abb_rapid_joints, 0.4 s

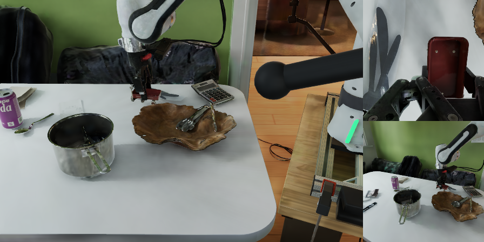R joints -4 45 7 -91 -7 130 -7, 664 18 55, -12 -2 -99, -21 98 0, 51. Camera 95 959 631, 35 -77 -53, -91 -42 0
MoveAbsJ [-3.7,45.1,6.7,-90.8,-6.8,130.4,-7.5], vmax, fine, tool0;
g_MoveTo 51.3;

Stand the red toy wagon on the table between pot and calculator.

MoveAbsJ [-3.2,48.6,6.2,-87.8,-7.4,131.4,-7.4], vmax, fine, tool0;
g_MoveTo 10.5;
